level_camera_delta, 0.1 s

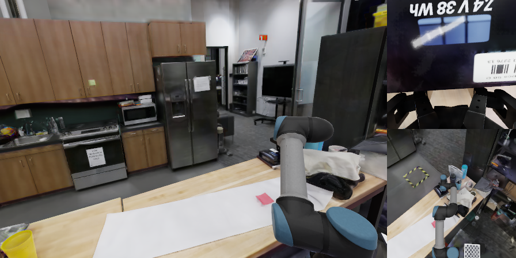R 631 653 1264, 10 99 2, -25 1 97, 55. Camera 677, -2 30 95, 100 6 0

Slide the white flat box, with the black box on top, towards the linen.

R487496495500504503501
